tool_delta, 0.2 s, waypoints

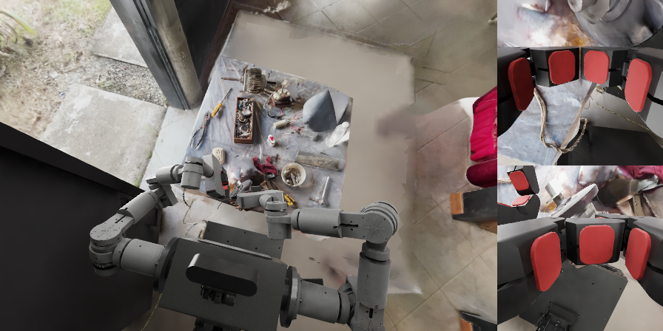R 2 1146 218, -18 95 26, 98 15 13, 0. L -122 1227 272, 16 99 1, 10 -1 -99, 1. Camera 1303, 0 95 30, 100 0 0

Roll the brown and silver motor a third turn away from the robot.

R498502497502500499500 L500498500500499501499
